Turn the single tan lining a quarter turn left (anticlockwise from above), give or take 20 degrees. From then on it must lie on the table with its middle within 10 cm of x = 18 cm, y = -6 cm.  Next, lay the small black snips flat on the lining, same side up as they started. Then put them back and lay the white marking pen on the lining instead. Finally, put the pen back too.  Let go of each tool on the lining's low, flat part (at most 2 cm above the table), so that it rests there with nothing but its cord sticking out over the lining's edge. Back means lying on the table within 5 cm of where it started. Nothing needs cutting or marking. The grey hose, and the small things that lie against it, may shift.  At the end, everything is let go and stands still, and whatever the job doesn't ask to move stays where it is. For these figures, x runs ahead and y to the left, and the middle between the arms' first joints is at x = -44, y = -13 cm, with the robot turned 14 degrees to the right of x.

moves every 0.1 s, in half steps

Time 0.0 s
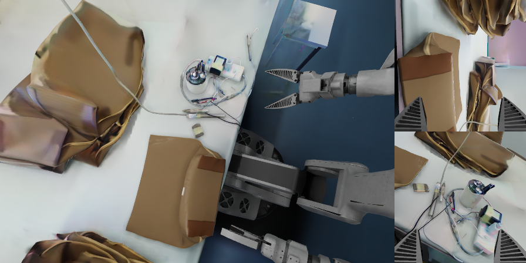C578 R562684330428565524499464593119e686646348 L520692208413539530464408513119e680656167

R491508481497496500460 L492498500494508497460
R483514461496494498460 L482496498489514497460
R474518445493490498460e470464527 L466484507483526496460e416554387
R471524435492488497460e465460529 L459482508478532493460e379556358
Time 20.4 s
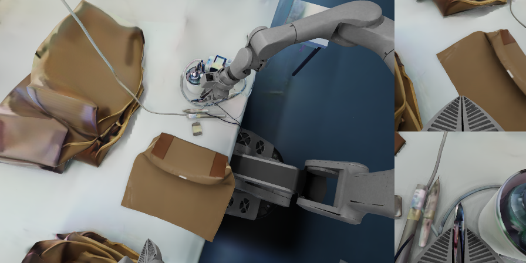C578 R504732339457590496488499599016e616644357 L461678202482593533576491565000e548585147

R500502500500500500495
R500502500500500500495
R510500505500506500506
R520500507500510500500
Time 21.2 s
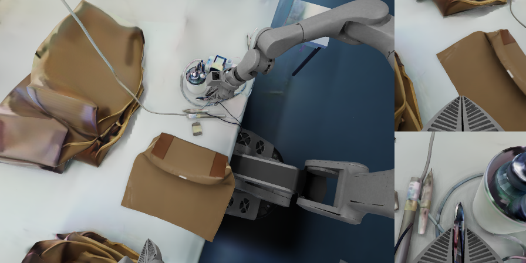C578 R510731341458591501498499600016e621644359 L461678202482593533576491565000e548585147

R513438496
R507428496
R502438493500498503500
R499452493500496503500
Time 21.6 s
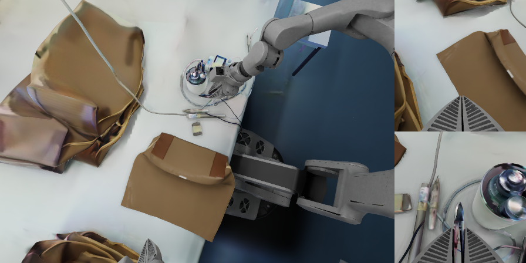C578 R513720339457590500498499600016e623640360 L461678202482593533576491565000e548585147

R497472494
R496484498
R497490497
R497490497
R497490497
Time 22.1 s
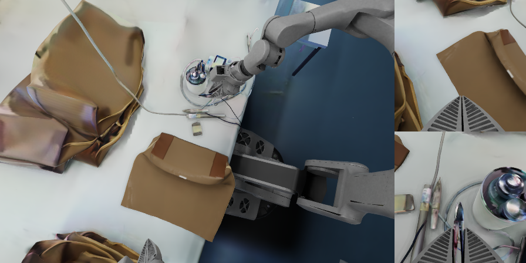C578 R513719339457590500497499600016e623639361 L461678202482593533576491565000e548585147

R497492497
R499494499
R499496499
hold
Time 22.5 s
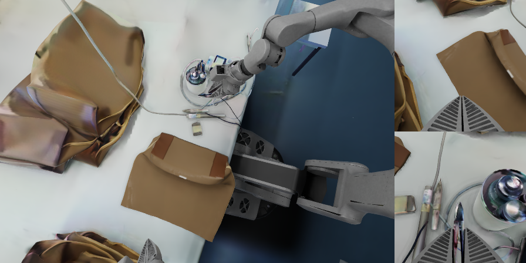C578 R512718339457590500497499600016e623639361 L461678202482593533576491565000e548585147

hold
hold
R501492480500498500500
R502486460500496500500
R501476426500492500500
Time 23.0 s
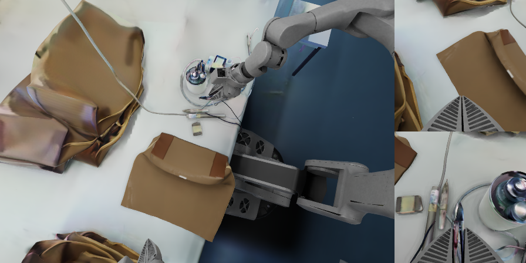C578 R513716334457590499495499600016e621639360 L461678202482593533576491565000e548585147

R502470404500492500500
R499466377500490500500
R500466363500488500500
R499472353501486501500
